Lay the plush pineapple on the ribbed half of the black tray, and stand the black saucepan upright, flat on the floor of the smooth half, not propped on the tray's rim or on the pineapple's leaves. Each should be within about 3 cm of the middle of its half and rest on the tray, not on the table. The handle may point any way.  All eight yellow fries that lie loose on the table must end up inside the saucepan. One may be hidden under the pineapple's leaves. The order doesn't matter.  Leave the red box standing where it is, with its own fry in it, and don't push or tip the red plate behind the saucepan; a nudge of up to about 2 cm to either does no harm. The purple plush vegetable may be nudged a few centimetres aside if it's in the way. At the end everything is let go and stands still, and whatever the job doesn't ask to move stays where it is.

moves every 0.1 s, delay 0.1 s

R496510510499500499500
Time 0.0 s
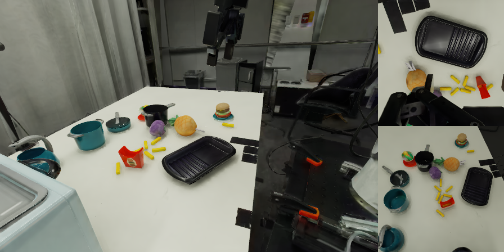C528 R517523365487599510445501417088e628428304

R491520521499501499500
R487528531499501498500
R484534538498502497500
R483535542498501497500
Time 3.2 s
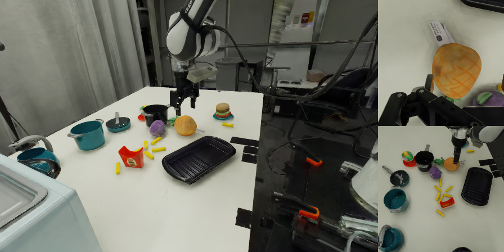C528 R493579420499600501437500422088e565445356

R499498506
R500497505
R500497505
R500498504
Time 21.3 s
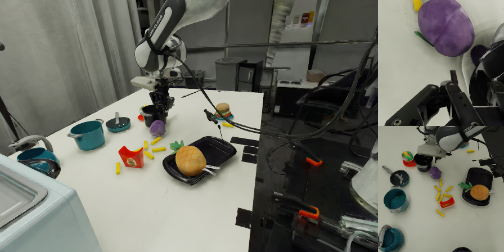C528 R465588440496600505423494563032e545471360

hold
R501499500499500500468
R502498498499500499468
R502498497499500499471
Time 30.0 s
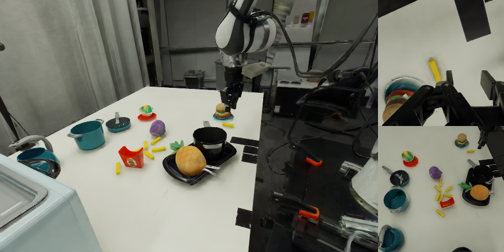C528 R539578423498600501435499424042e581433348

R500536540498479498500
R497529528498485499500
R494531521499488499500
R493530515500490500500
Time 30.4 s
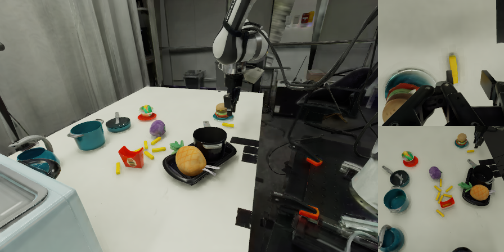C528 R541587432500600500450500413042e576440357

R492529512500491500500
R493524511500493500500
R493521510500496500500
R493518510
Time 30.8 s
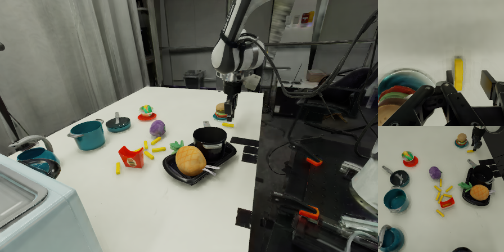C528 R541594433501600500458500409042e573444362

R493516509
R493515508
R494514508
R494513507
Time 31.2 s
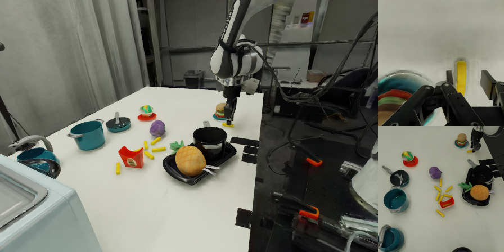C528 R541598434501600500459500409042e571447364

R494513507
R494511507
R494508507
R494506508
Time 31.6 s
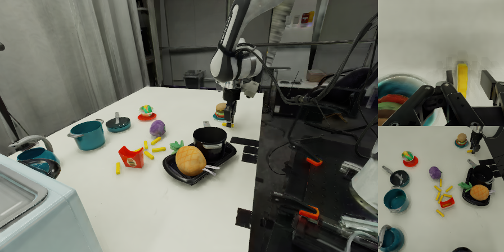C528 R541601434501600500459500409042e571448366

R494504508
R494503507
R494503507
R494503506
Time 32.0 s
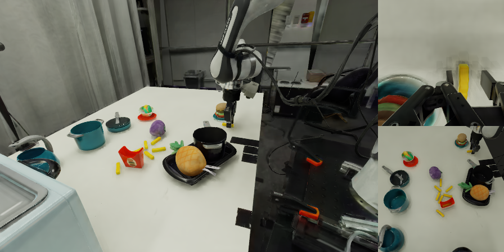C528 R541601434501600500459500409042e570449366

R495503506
R496503504
R498502502
hold
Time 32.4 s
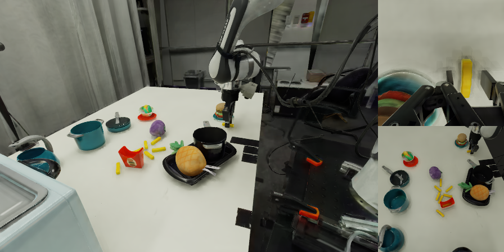C528 R539602436500600500459500409042e570450367

hold
R501498499
R501498499
R501498499
R500498499
R500498499
R500498499
R500498498
R500498498500500500460
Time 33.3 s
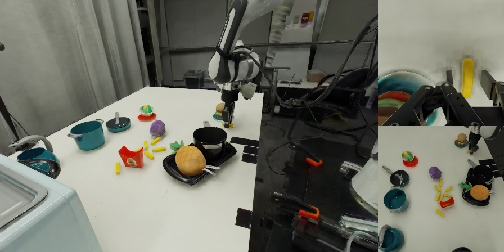C528 R539603436500600500459500409042e569450367

R500498498500500500460
R500497498500500500461
R500497499500500500471
R500497498500500500481
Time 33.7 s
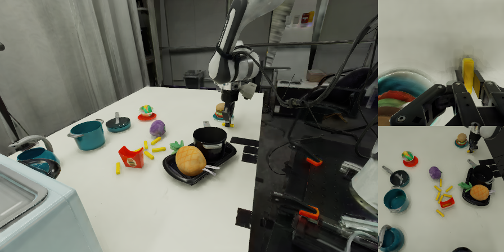C528 R539603436500600500459500409015e569450367

R501497498500500500489
R500480495500500500489
R499462493500500500489
R494449479501500499490
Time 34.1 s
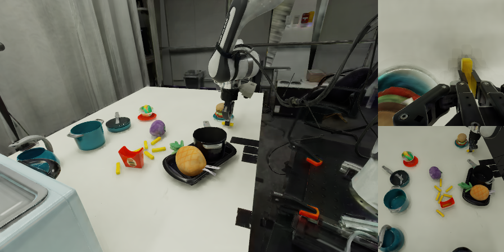C528 R538601436500600501459500409011e570449366

R490441466
R488447454502501497490
R487456448502501497490
R489466448502501496490
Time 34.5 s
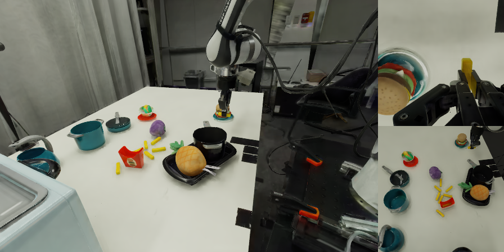C528 R533586430499600502460501408011e574440356

R491473451502501496490
R497481464502502497490
R496483466502502497490
R495483466503502497490
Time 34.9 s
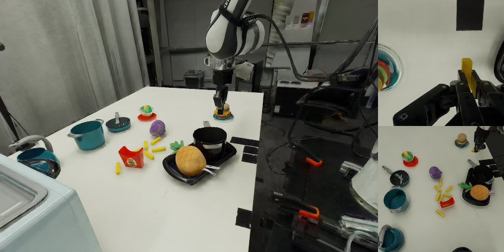C528 R527578416500600503460503408011e579433346

R497486473503502497490
R493486469503502498490
R492486465502502498490
R495490473502502498490
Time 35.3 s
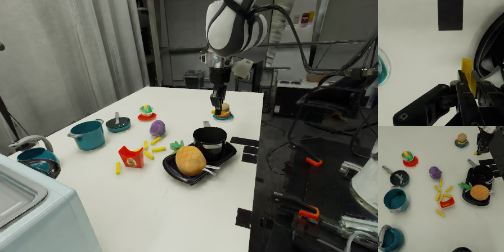C528 R524574407501600505460505409011e582430341

R492491469502501497490
R490493465503501497490
R486496460503501497490
R484499455503501498490
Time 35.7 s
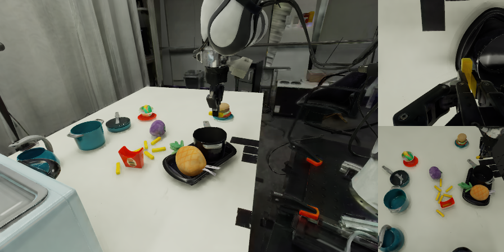C528 R520572398502600506460507409011e584429337

R485508457503501498490
R486516461503502498490
R492529475503502498490
R495538489504501499490
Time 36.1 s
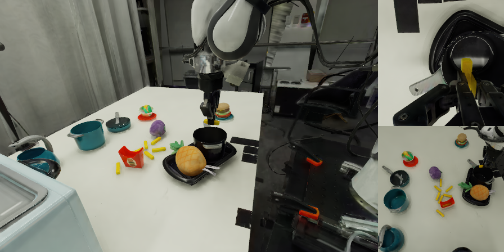C528 R515573384504600507460508409011e583428334

R497537499504501499490
R498537504503501500490
R497534506
R496530506
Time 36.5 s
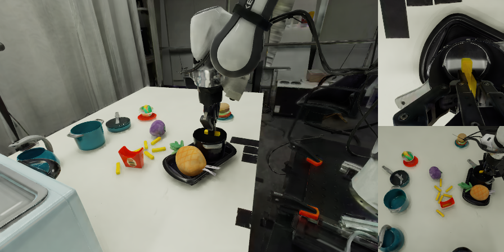C528 R515582382505599508460510409011e578431336

R496526507
R496523508
R495517508
R495515509
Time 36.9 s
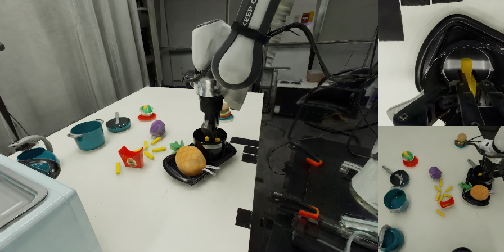C528 R516588381505599508460510409011e573433338

R494515509
R494515509
R494517509
R495515509
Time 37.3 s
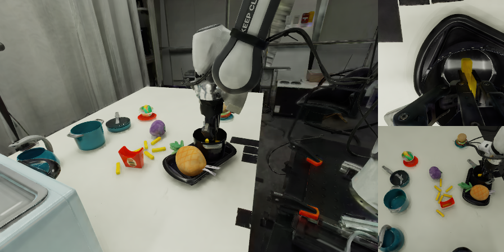C528 R516590382505599509460510409011e571434339

R494513508
R494510508
R494508508
R494507508
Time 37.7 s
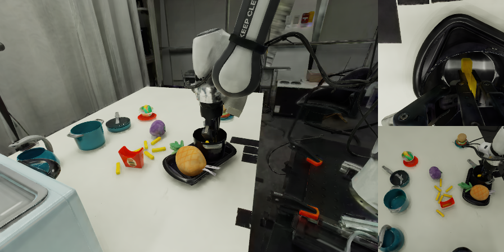C528 R516592382505599509460510409011e569435340

R494506508503501500514
R496506507502501500510
R497505505502500500510
R498503503
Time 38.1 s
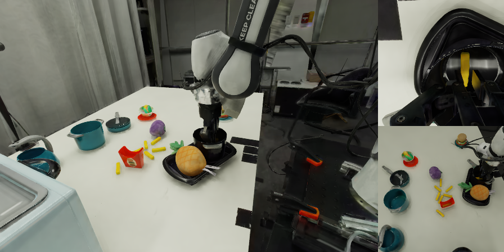C528 R515593383505599510459511410020e568436340

hold
hold
R500498498
R500498498
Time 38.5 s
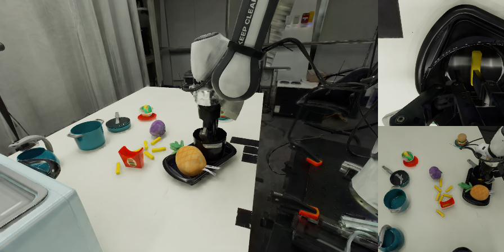C528 R514594384505599511459512410021e567437341

R501498498
R501498499
R502498499
R502498499
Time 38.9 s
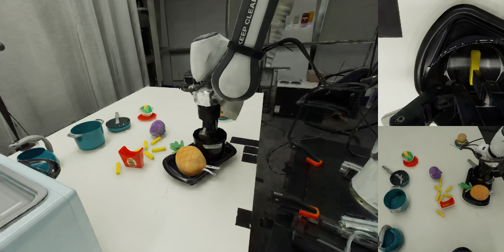C528 R514594384505599511459512409021e567437340

R501498499
R501498499
R501498499
R500473497499499500500
R500449494499497500500
R494430493498491500500
R490420492496484500500
R479438494495482500521
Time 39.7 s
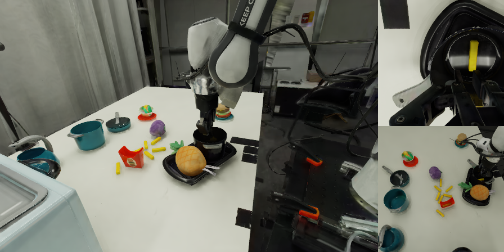C528 R511583385504599512463513408021e574433337

R470460497495483500521
R475483499495489499518
R470501502495489498509
R464511505495488498500
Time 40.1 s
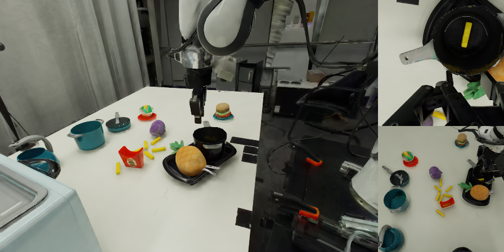C528 R504568384500599511476511403042e582429333

R456517508494487498500
R450522510494486498500
R448526511494486497500
R448529511494486497500
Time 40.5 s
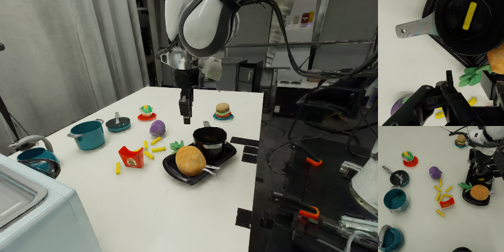C528 R494569386499600510488509401042e575432336

R448531511493486498500
R449533510493486498500
R450535510493486498500
R451538509493486498500
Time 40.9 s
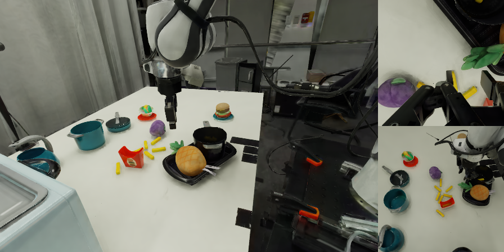C528 R481576389499600508502508400042e564439341

R456543507493486498500
R462546505492486499500
R472539503493490499500
R480537501493493499500
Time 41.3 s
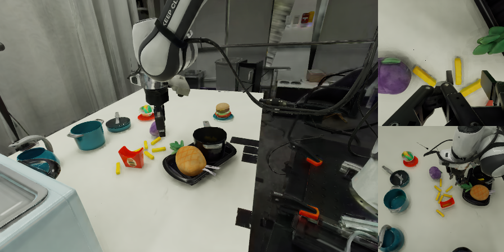C528 R471585392500600506515506401042e555448346

R486533499494495499500
R489530497494496500500
R491527497495496500500
R491522497495497501500
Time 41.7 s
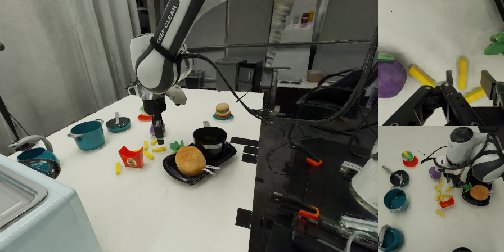C528 R469593393501600504520504402042e550454349

R491520497495498501500
R491518497496499502500
R491518498496499502500
R491519498496499502500
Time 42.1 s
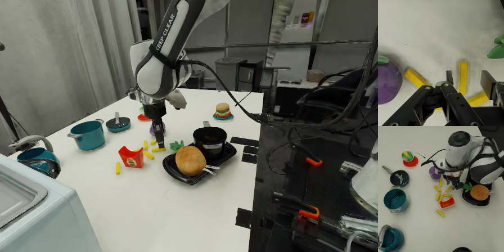C528 R469597393502600503521503402042e548457350

R491519498496499502500
R491518498496499503500
R491515498496499503500
R491513497496499503500
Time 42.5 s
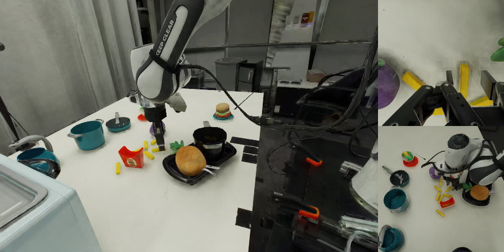C528 R469600393503600503521502402042e547459351

R491510497496499502500
R491509497496499502500
R491508497496499502500
R492509497496499502500
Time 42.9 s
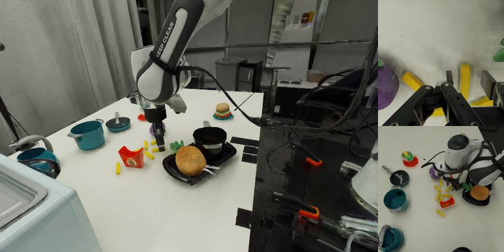C528 R468600393502600503522502402042e547459351

R494508498497500502500
R496506499
R497503500
R498501499
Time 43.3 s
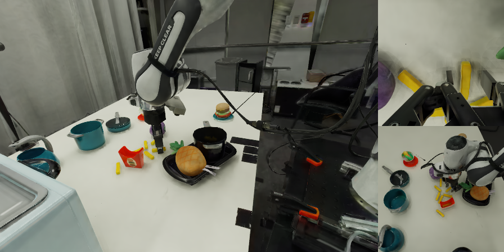C528 R467602392501600500522500402042e547461353

hold
hold
hold
hold
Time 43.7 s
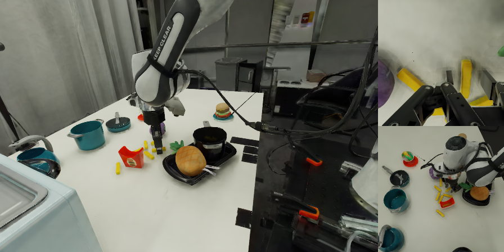C528 R466603392500600500522500402042e546462353

hold
R502499500
R502499500
R502499500
R502499500
R502498500500500500460
R502498500500500500460
R502498500500500500461
R502498500500500500471
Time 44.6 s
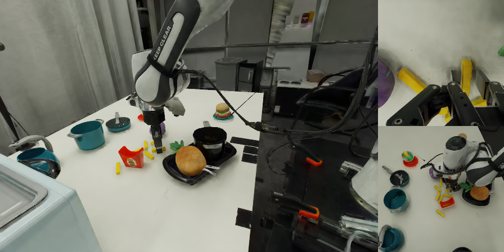C528 R466603392500600500522500402024e546462353

R502498500500500500481
R502498499500500500489
R502479499500502499489
R502460499499504499489
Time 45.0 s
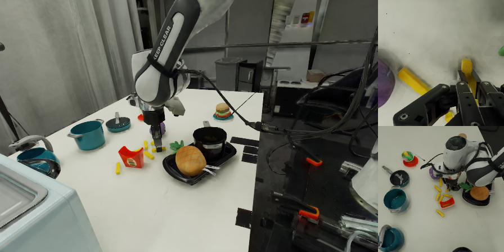C528 R466602392500600500522500402011e547461353

R511440497498510499490
R523428493496515498490
R539435489496517497490
R551447485496517497490
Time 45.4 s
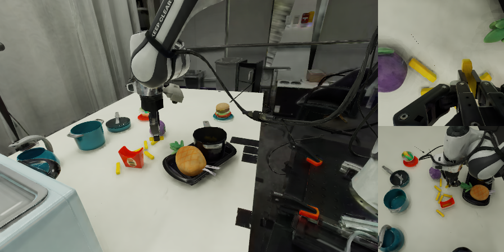C528 R466588393498600499514499401011e552453350

R558463483496516497490
R560473482496515497490
R547482485497511497490
R544484486498511498490
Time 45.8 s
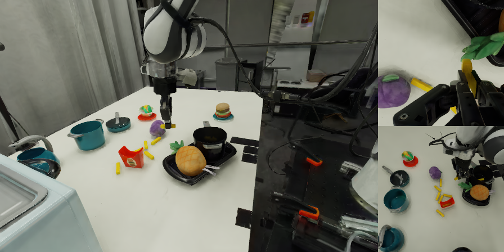C528 R480577390498600495499495400011e563441346

R543485486498512498490
R534488488498510499490
R537489489498510500490
R540489489499511500490
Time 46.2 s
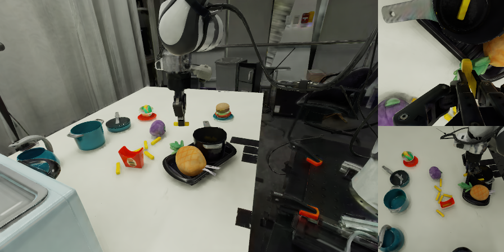C528 R491573387499600493490493401011e571436342

R531492492499509500490
R534494491499510500490
R537496490499511501490
R540506489499513501490
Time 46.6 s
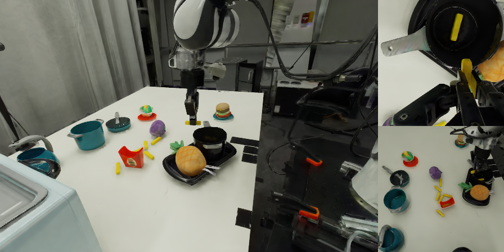C528 R501572384499600490482490402011e577432339

R541513488499513501490
R530526489499514501490
R517532492499513501490
R507528495499510500490
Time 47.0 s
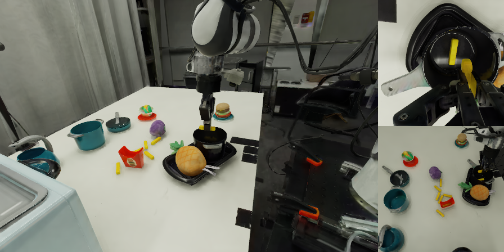C528 R512577381497599489470488405011e580430338

R499528498500507500490
R494527500500504500490
R492526499
R492524499
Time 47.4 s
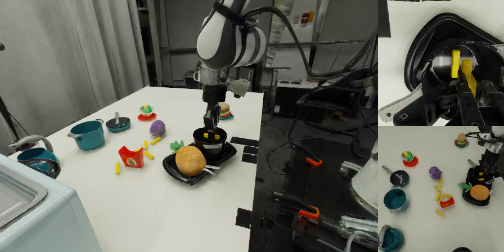C528 R515584380495599489464488407011e577432340

R492521500
R492515501
R491513502
R490512502
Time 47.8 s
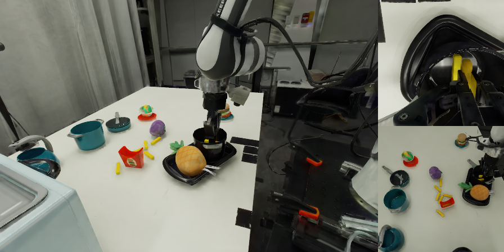C528 R515589379496599489463488408011e574434342

R490513502
R490514502
R490513503
R490510503
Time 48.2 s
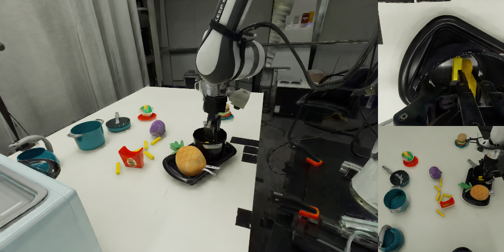C528 R515591378496599489463489408011e573435343

R489507504
R489505504
R489504504
R489504504499500500514
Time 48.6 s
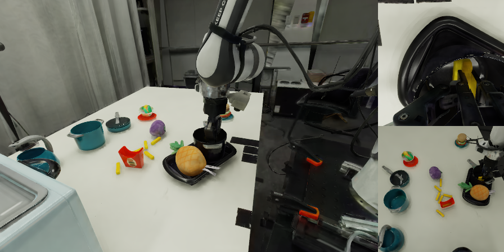C528 R515592378496599489463489408011e572436344

R490504503499500500510
R493504502499500500510
R497503500
hold
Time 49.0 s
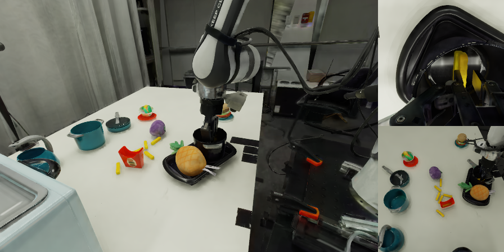C528 R512593380495599489463488408021e570437345

hold
R502498499
R502498499
R502498499
R502498499
R502498499
R502498499
R502498499
R501497499
